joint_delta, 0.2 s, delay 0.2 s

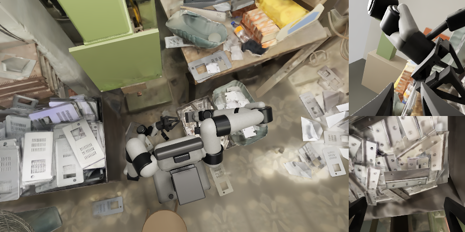R joints -49 78 -96 -132 -79 -3 -50, 243 -184 -37, 25 -4 -97, 17 99 0, 88. L joints 23 27 -19 -108 -63 -78 4, 229 -59 51, -2 -95 32, -37 -29 -88, 30. Camera -88 42 1302, 27 -7 -96, -26 -97 0

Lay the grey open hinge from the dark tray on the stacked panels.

R490477481525502519507501 L500500500500500500500501
